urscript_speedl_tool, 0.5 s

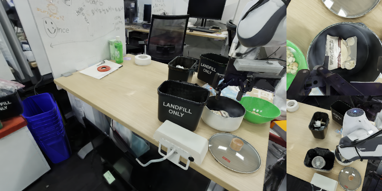R 348 345 515, -4 99 -12, -100 -3 5, 82. Camera 468, 1 54 84, 100 -1 0

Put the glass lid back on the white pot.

speedl(in_tool([0.228, 0.037, 0.038, 0.06, -0.21, -0.90]), a=5)
rq_move(83)
